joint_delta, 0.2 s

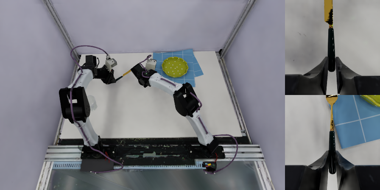R joints 43 137 117 -40 43 50, 471 7 74, 73 -24 -64, -32 -95 -1, 14. L joints 4 109 83 -36 43 43, 438 238 117, 40 -66 -64, -80 -59 12, 14. Camera -162 26 955, 50 3 -87, 0 -100 -3

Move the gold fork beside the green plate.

R442466444620397316486 L500500500500500500486
